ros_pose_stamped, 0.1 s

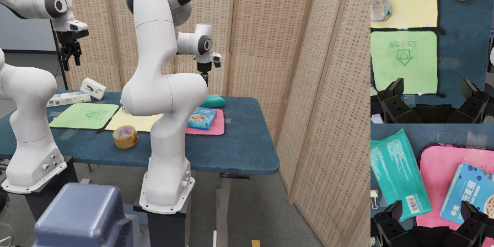R 597 -310 134, 1 -5 -100, -99 -17 0, 85. L 330 260 308, -2 1 -100, -100 -4 2, 85. Camera -664 -423 636, 86 15 -49, 17 -99 0
right_pose: {position: {x: 0.5968, y: -0.3105, z: 0.1343}, orientation: {x: 0.763, y: -0.645, z: 0.020, w: 0.017}}
right_gripper: {position: 0.0850}
left_pose: {position: {x: 0.3297, y: 0.2603, z: 0.3077}, orientation: {x: 0.719, y: -0.694, z: -0.011, w: 0.004}}
left_gripper: {position: 0.0850}

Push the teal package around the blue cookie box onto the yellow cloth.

right_pose: {position: {x: 0.6304, y: -0.3321, z: 0.1292}, orientation: {x: 0.785, y: -0.619, z: -0.003, w: -0.002}}
